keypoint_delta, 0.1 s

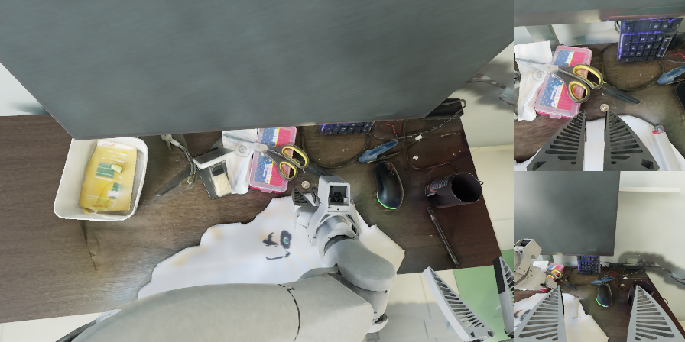R 414 541 6, -12 36 93, 99 -1 13, 119. L 187 712 174, -1 82 58, 100 0 1, 33. Camera 772, 10 95 30, 99 -11 0

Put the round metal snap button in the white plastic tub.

R500500500504500501496500499 L510497505506498503497499504
